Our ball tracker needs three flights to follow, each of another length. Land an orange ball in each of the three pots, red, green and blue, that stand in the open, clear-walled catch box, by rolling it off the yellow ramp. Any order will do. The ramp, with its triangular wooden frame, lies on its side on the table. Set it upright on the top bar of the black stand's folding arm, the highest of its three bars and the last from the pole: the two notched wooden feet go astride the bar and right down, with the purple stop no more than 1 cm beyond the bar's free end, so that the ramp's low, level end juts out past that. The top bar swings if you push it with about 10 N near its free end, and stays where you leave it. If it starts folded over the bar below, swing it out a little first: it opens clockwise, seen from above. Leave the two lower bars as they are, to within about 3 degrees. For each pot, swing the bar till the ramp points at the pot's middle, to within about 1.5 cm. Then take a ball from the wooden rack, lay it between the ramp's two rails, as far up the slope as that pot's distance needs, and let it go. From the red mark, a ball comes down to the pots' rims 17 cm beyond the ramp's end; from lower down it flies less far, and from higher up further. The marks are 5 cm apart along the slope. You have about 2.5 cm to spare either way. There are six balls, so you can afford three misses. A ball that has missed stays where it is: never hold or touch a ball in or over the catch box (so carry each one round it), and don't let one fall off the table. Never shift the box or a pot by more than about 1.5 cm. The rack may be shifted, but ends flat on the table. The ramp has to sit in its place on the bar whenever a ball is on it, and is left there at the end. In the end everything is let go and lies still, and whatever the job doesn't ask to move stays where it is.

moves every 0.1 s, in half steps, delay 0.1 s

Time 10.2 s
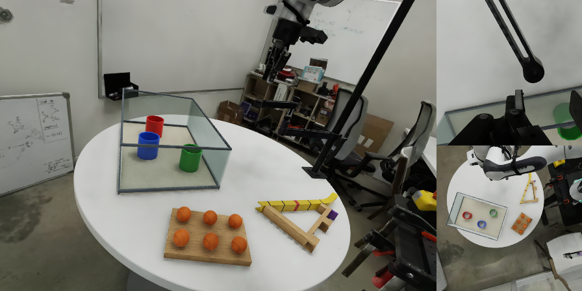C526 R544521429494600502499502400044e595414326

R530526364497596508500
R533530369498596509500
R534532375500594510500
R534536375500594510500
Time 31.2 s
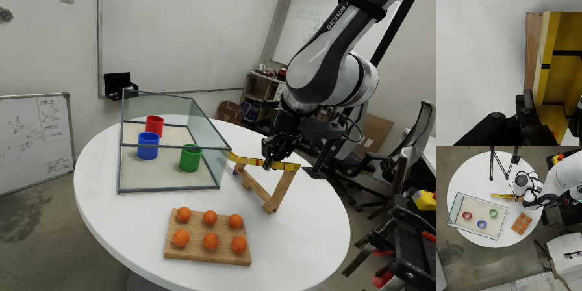C526 R554571380500600500414500449029e588416321

hold
hold
R503474500
R503450500
R496396505
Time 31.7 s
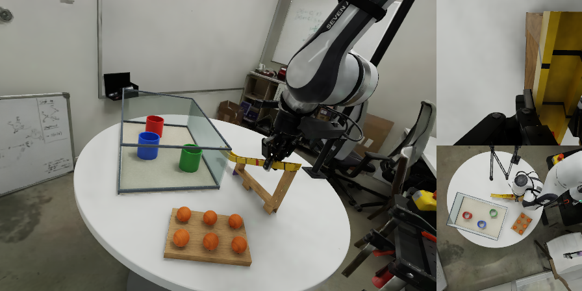C526 R555571380501600499414501448029e590414319

R491348508
R482310516502494504490
R480290520501484506490
R479286527501468506490
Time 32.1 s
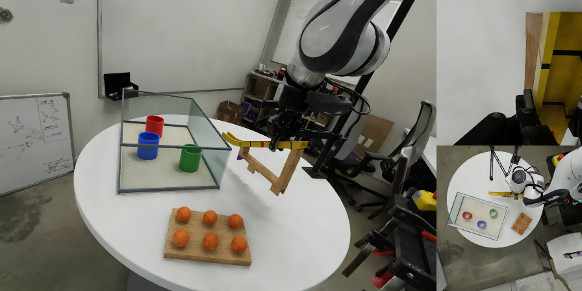C526 R553550384504600500417503444029e599406313

R480290535501454506490
R482298546502440504490
R483306555503428502490
R487312569504418501490
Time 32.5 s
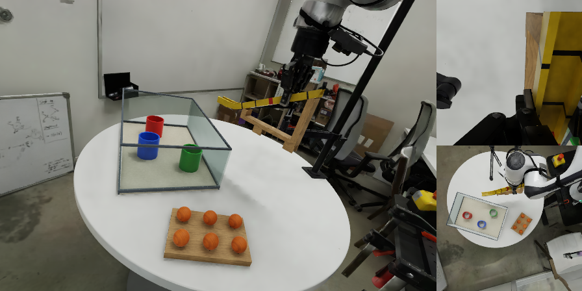C526 R551519391502600501435502424029e615399309

R490316578506412499490
R501322590506408499490
R511326600508406499490
R537346615508406499490
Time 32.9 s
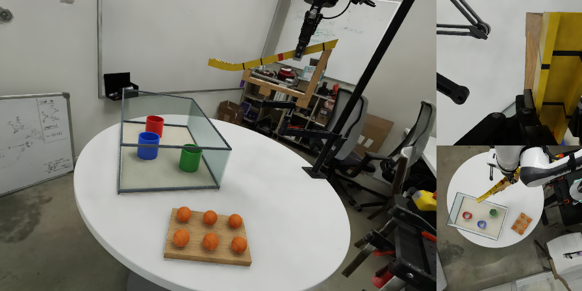C526 R550493402501600503475503403029e621397308

R560364625508406499490
R588434624507408501490
R604498624506412502490
R588576614506418502490
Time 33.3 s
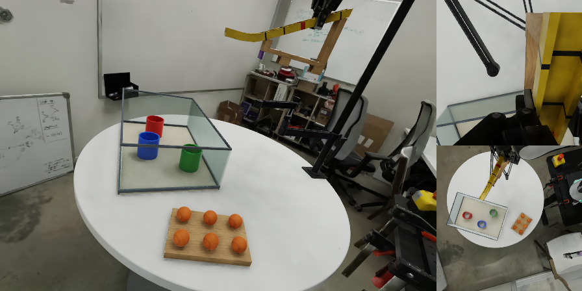C526 R564478418499600506521506403029e622398311

R565624612508424503490
R517638605510438503490
R482634598509450502490
R461604586509468502490
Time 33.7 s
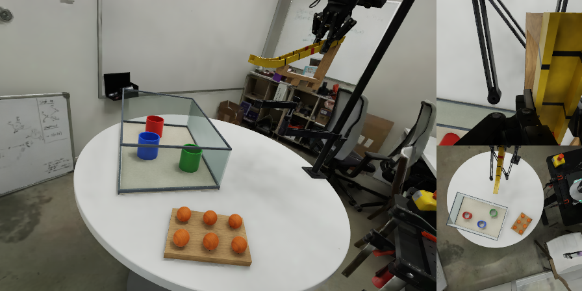C526 R574496431496600505552506415029e615402317

R451574579508482503490e440548565
R454546573508490503490e457542555
R457530568508494506490
R470512555508496506490
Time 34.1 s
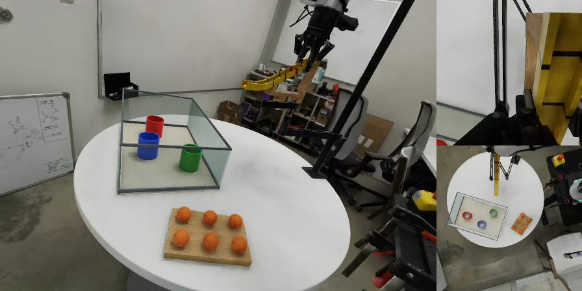C526 R568508438498600505559505419029e606407325

R480502542508498506490
R484494533507498508490
R486492527507500508490
R489492524507500508490
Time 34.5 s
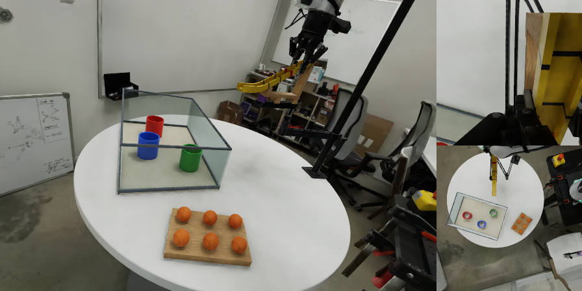C526 R567509440498600505559506419029e605409327

R489494524507500508490
R491496518505498506490
R495498514
R497500508
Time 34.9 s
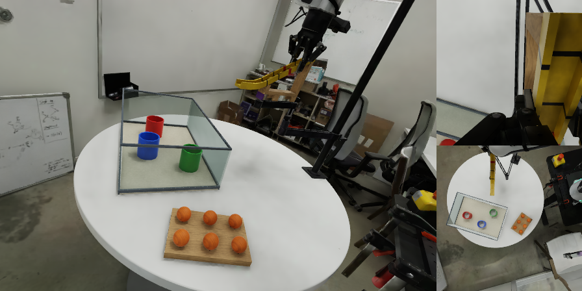C526 R566508442495600508559509420029e605410328

R498502503
hold
hold
hold
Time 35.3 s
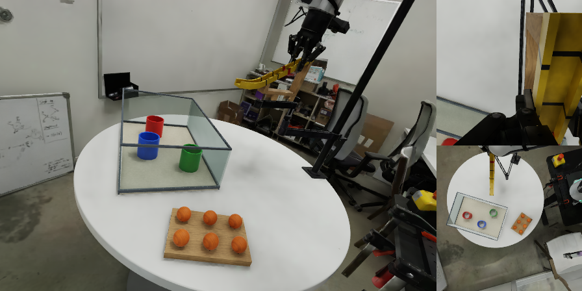C526 R566508443494600508559510420029e605410328

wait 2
R498508503
R498518506
R494524511502502501490
R492528514
R491522515
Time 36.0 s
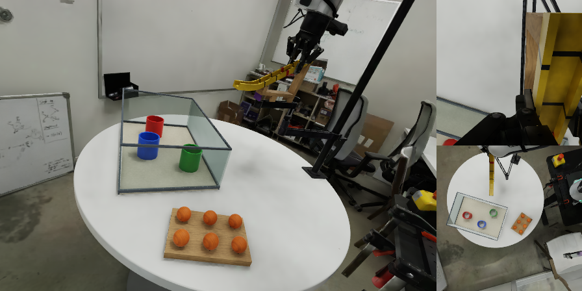C526 R565510444494599509559511420029e604411329

R489514517
R489512517
R491510518
R493506515
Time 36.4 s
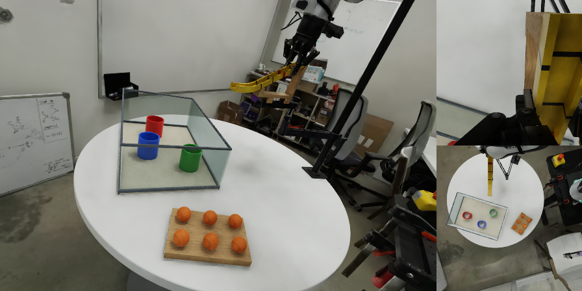C526 R564512446494599509559511420029e602412331

R493502512
R492498514495500496490
R491496518491500493490
R491496521486500489490
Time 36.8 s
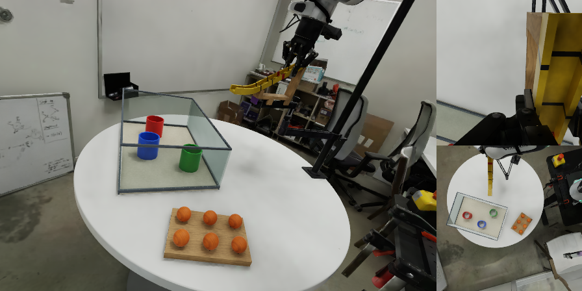C526 R564513446495600507559509420029e601415333

R492500524483500486490
R498504522486502489490
R502510520491502493490
R508514516495502494490
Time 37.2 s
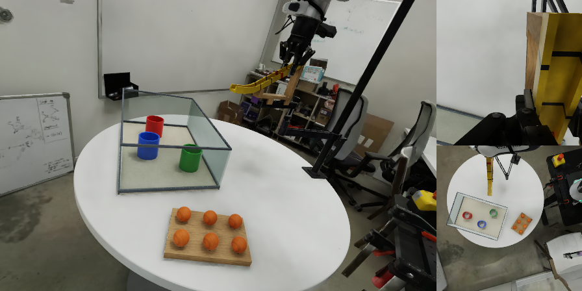C526 R563514449499600500560501420029e599419337

R509514512
R505514506
R503514502
R503514502
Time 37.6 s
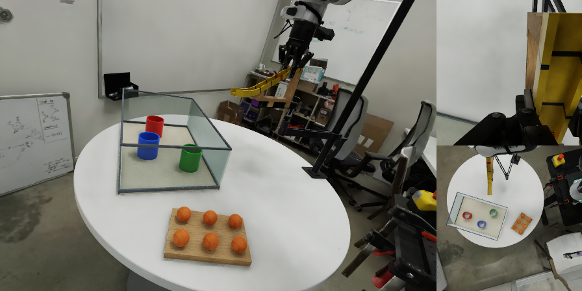C526 R564516450500600500559500419029e598421338

R503514502
R503514502
R503514502
R503514502
R503514502
R503514502
R503514502
R503514502
R503514502
R503514502
R503514502
R503514502
R502508501500500500524
R499502502500500500524
R499502502500500500524
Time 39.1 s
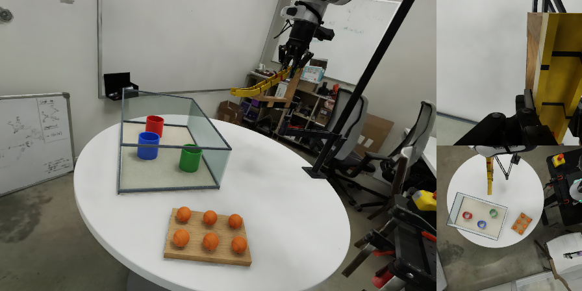C526 R564516450500600499559499419037e598421339

R502500501500500500516
R500476500500500500507
R501452498
R499420492
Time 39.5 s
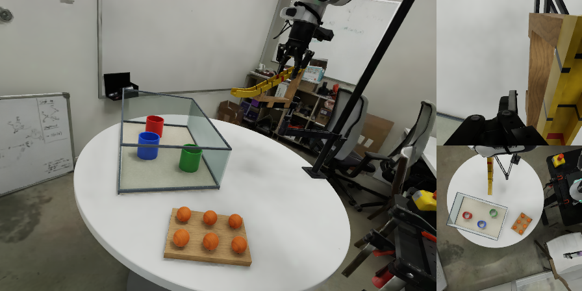C526 R564515451500600501559500419054e598421339

R502394478
R489404426
R477422376
R467472330496504495500
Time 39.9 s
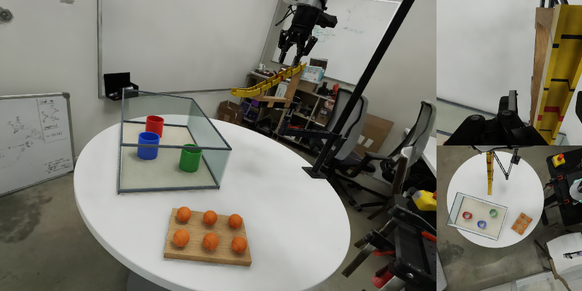C526 R560502449498600502560502420054e600417334

R463516299496504495500
R468556293
R477580295
R485596304
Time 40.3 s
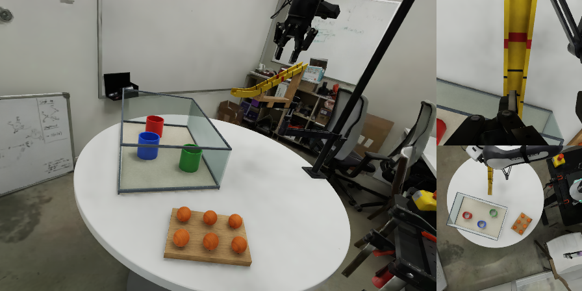C526 R550507425500600500560500420054e603408323

R487600308
R487604315
R485606321
R485608327
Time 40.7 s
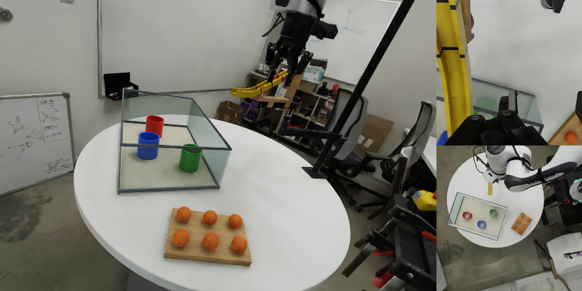C526 R544523401500600500560500420054e604404315

R485612331
R485614337
R485618344e484502485
R483624350e465514493
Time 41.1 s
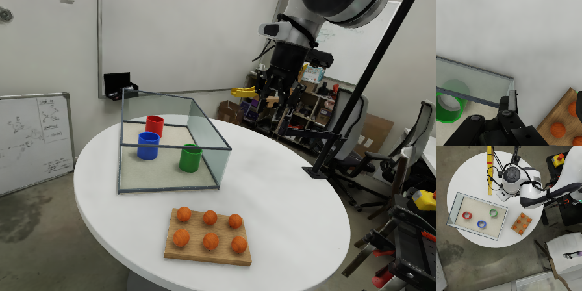C526 R539541379500600500560500420054e601404312

R484630358
R486636368
R487640373
R488638385
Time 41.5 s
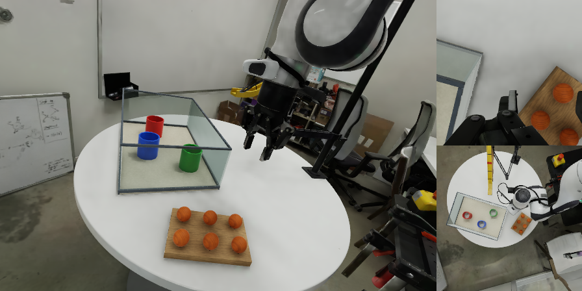C526 R533560360500600499560500420054e592410312

R489636393
R494610419
R499586443
R499548472
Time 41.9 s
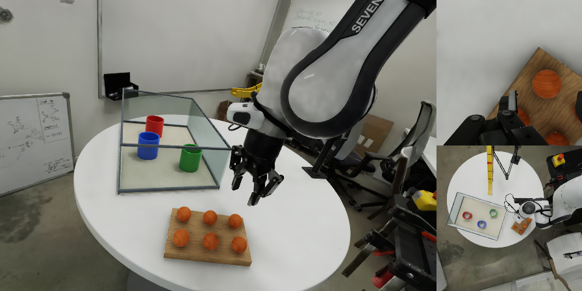C526 R532579346500600499560499420054e581418313

R500520487
R501500493
R502492491
R505492491
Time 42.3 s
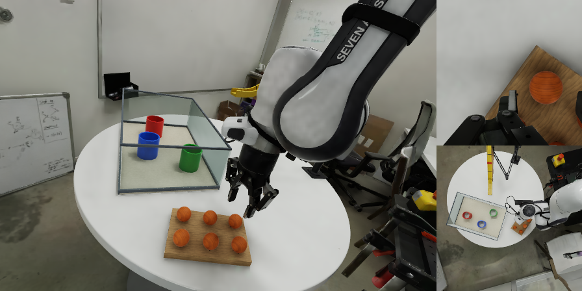C526 R531583346500600500560499420054e578422314

R506492489
R507492491
R507494491
R509494492
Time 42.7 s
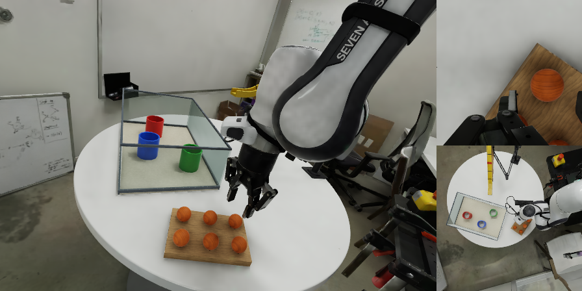C526 R530583345500600500559500419054e577422313

R509494495
R510492497
R507492501
R503494502
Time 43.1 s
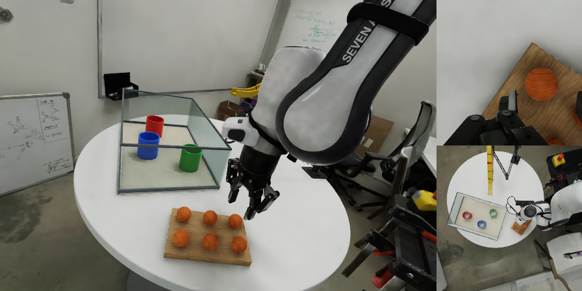C526 R531582344500600500559500419054e578421312

hold
hold
hold
hold
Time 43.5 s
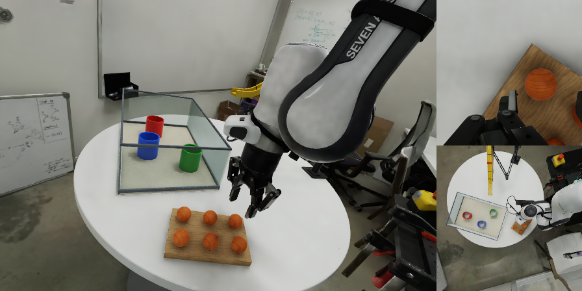C526 R531581345500600500559500419054e578421312

hold
R500518500
R500534500
R500552500
R497566500
R493570502
R488568506
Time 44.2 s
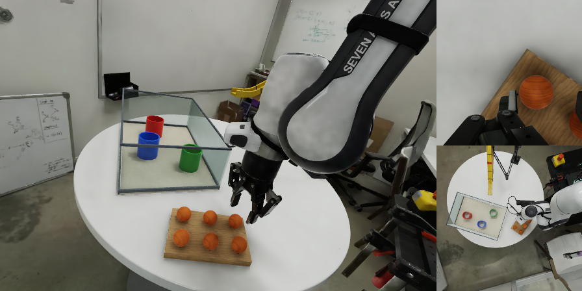C526 R534587343501600501559500420054e576424313

R484552508
R481536511
R483524509
R481516508
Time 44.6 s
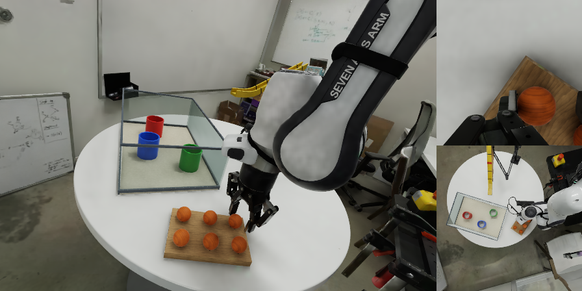C526 R534591344502600501559500420054e573428315

R482514506
R485514506
R488514506498500503460
R494514505499500502460
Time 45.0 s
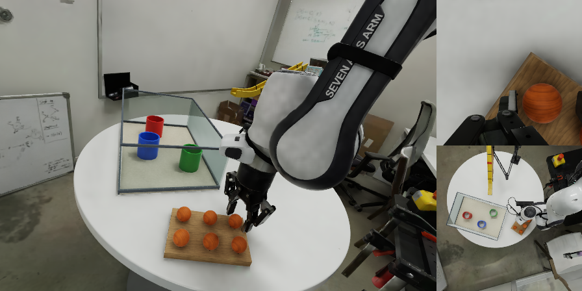C526 R532592344501600500559500419050e573428316

R498510503500498500460
R499504502500498500460
R498502499500498500467
R498502499500500500467
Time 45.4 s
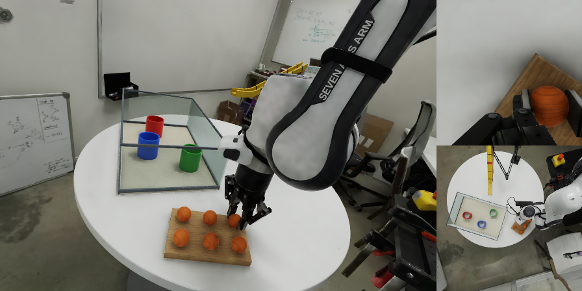C526 R532593345500600500559500419034e573429317

R498480499500500500467
R500456500
R510414520
R522372540
R545340563
R563322572
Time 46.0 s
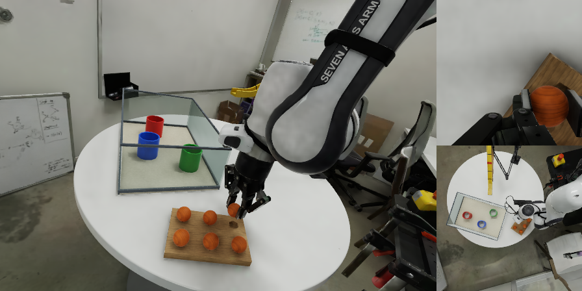C526 R531583352499600502558502419034e578423316

R574322578
R578328579495498496490
R576338582495498496490
R571346585495498496490
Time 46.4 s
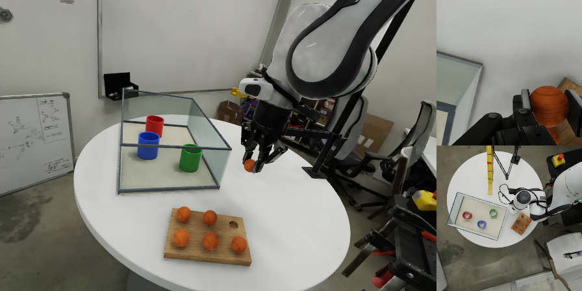C526 R537560369499600503558503419034e593410314

R561354591495498496490
R551360598494498498490
R541366608495498496490
R534372615495498496490
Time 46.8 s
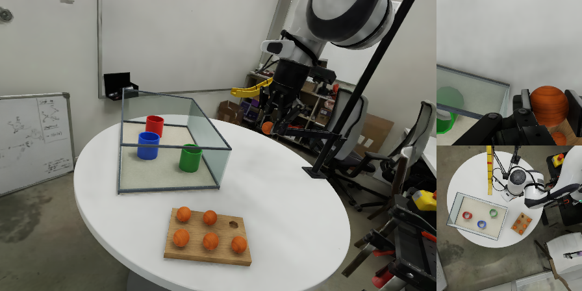C526 R544539387498600502558503419034e604404314

R524380622494498495490
R515386628495498494490
R500400637495498494490
R488414645495498494490e464542566
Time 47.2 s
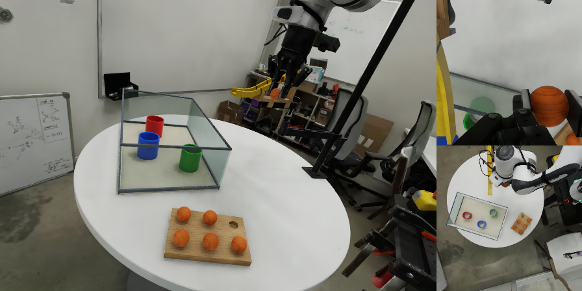C526 R547521408498600502559503419034e607404318

R472448640495500494490e445560581
R458478635494500495490
R460514593494500495490
R466536557494500495490
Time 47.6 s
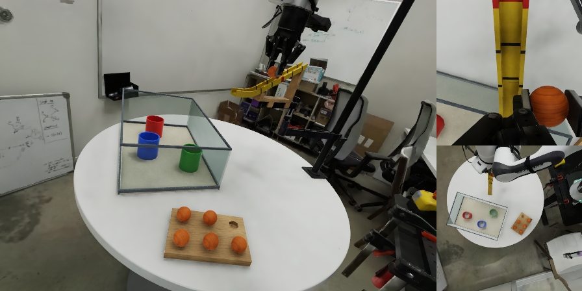C526 R544514428498600503559504419034e602410326

R477544523494500495490
R488538503492500497490
R494524498494500498490
R498514496
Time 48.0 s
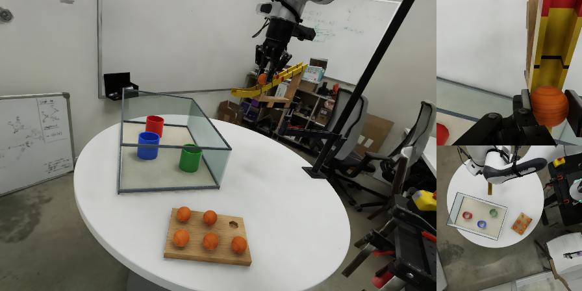C526 R541523431500600501559501419034e597416332

hold
R502502497
R502502497
R502502497
R502502497
R502502497
R502502497
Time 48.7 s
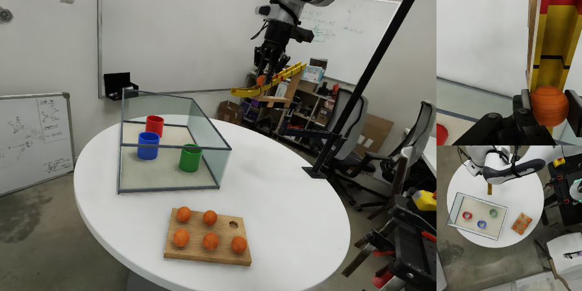C526 R541523431500600501559501419034e596417333

R502502497
R502502497
R502502497
R502502497
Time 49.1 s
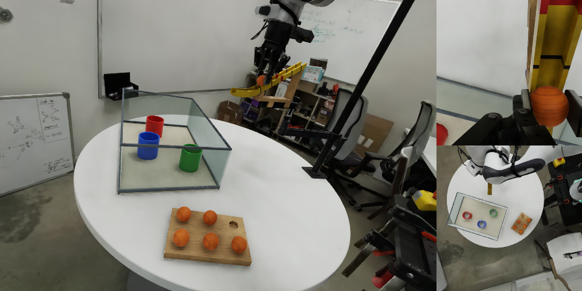C526 R541523431500600500559500419034e596417333

R502502497
hold
hold
R503502500500500500521
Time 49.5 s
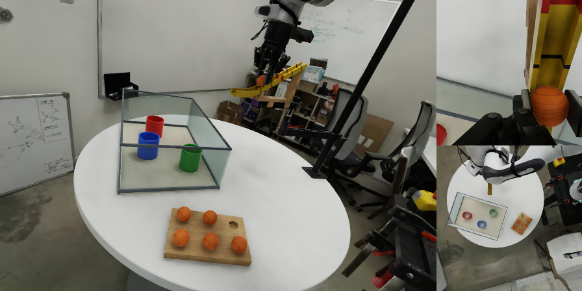C526 R541523431500600500559500419034e596417333

R503502500500500500521
R503502500500500500521
R500498500500500500514
R496488499502500501505
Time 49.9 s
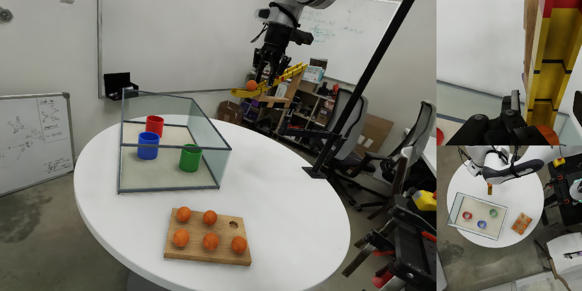C526 R542525431501600499559499419055e596418333

R494484501
R494484501
R497486498
R498490496
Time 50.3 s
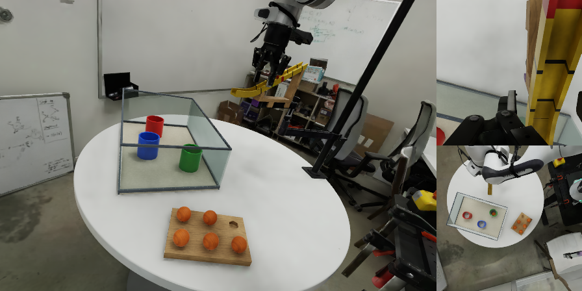C526 R541524432501600500559500419055e596418333

R499494494
R501498493
R501500493
R501502493
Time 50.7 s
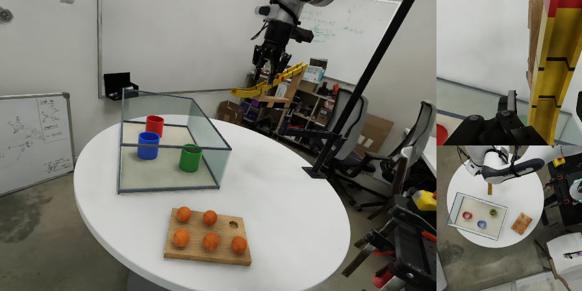C526 R541523432500600500559500419055e596418333

R502502494
R505502494
R504502495
R505502496
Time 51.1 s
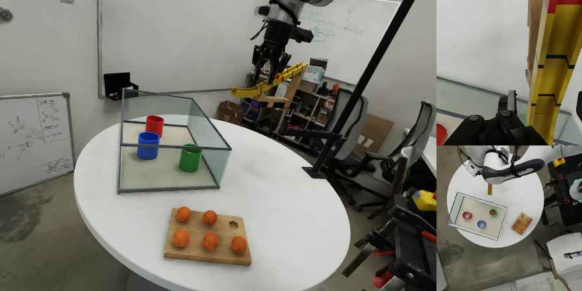C526 R541523431500600500559500419055e596417333

R502500497
hold
hold
hold
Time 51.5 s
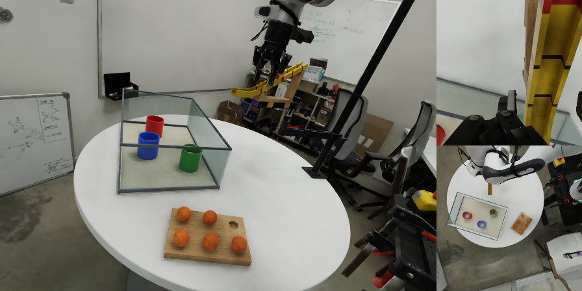C526 R541523431500600500559500419055e596417333

hold
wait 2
R480498490500500500510
R461494475500500500510
R426502452500502500507
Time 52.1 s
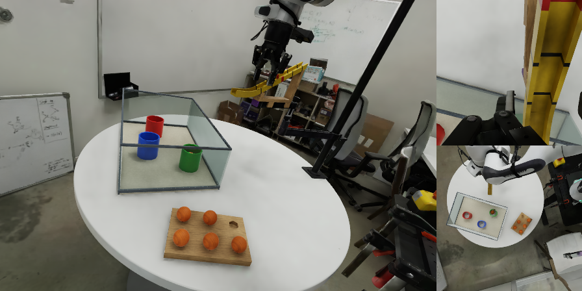C526 R539523430500600500560500420065e596417332

R398510433
R404520435
R421530449
R456528478
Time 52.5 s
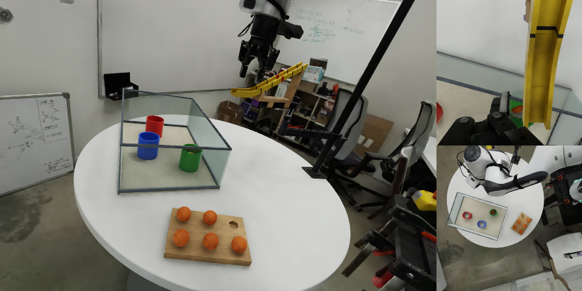C526 R525523418500600499559499420065e593417329

R482522504
R495538516
R497556520
R497570520
